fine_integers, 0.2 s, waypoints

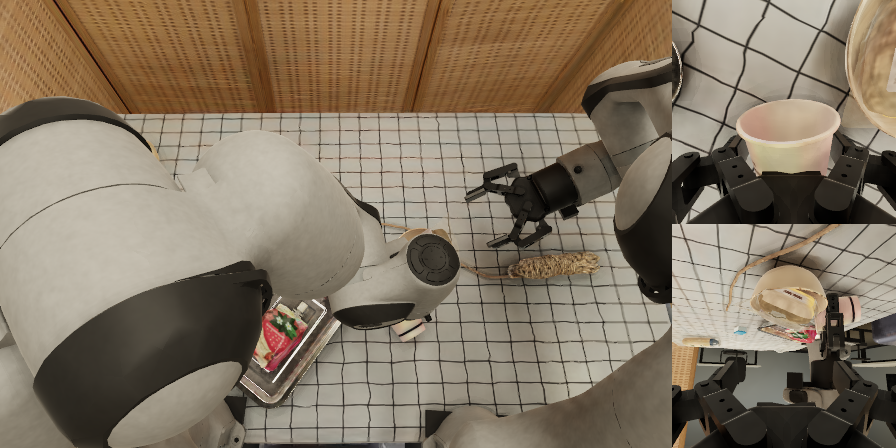R 378 -235 153, -33 83 -45, -92 -38 -2, 85. L 232 -111 21, -1 -1 -100, 50 -87 0, 70. Camera 62 5 866, 38 2 -93, 7 -100 1
37775,-23521,15317,-18842,12478,11469,8490,23207,-11084,2084,30312,8065,-182,7031

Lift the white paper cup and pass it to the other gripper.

37799,-23513,15322,-18839,12477,11467,8500,23299,-11053,1939,30321,8044,26,7050
